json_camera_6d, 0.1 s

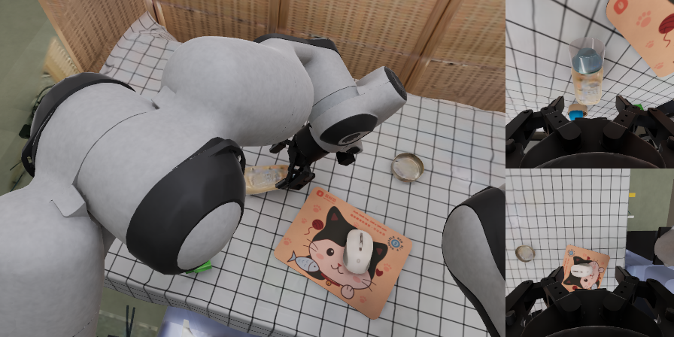R 332 128 599, 1 45 89, -30 85 -43, 85. L 55 -1 872, -57 44 69, 12 88 -46, 85. Camera 860, 0 -46 -89
{"right": {"position": [0.332, 0.128, 0.599], "rotation": [0.954, 0.262, -0.144, -0.299, 0.852, -0.429], "gripper": 0.085}, "left": {"position": [0.055, -0.001, 0.872], "rotation": [0.810, 0.181, 0.557, 0.118, 0.881, -0.458], "gripper": 0.085}}

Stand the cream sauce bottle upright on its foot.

{"right": {"position": [0.332, 0.128, 0.599], "rotation": [0.954, 0.262, -0.144, -0.299, 0.852, -0.429], "gripper": 0.085}, "left": {"position": [0.041, 0.015, 0.904], "rotation": [0.815, 0.177, 0.552, 0.117, 0.883, -0.455], "gripper": 0.085}}
